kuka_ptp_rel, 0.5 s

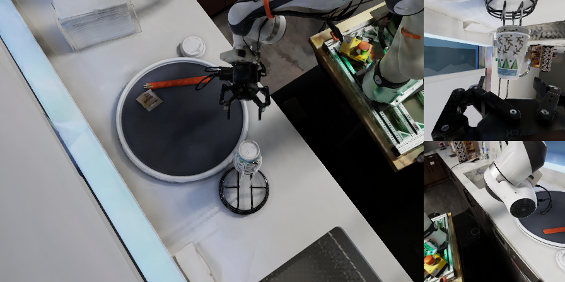R joints -40 13 10 -129 82 99 -145, 565 -39 221, 49 86 -17, -87 49 -4, 85. Camera 864 336 1495, -14 -27 -95, -89 46 0

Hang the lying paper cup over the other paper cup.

PTP_REL {A1 -0.66, A2 -0.22, A3 -0.80, A4 0.29, A5 -1.16, A6 -1.28, A7 0.37}
GRIP(84.3)
